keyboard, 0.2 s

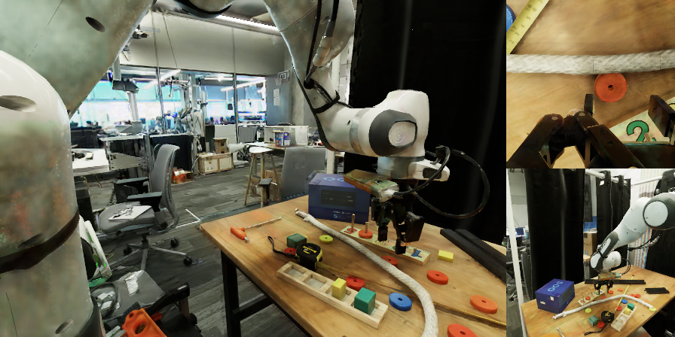R 316 306 540, -2 100 1, -18 -2 98, 53. Camera 355, -1 21 98, 100 3 0

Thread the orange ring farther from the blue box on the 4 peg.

> x1
